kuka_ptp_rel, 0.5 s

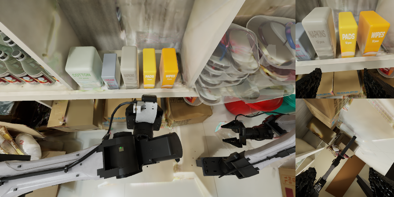R joints -56 131 55 -75 -35 -23, 153 -420 317, 8 91 -41, -78 -20 -59, 82. L joints -80 101 94 -51 -67 -54, 222 6 615, 94 -5 -34, -7 -100 -4, 66. Camera 51 6 1038, 40 -2 -92, -3 -100 1

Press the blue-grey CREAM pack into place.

END
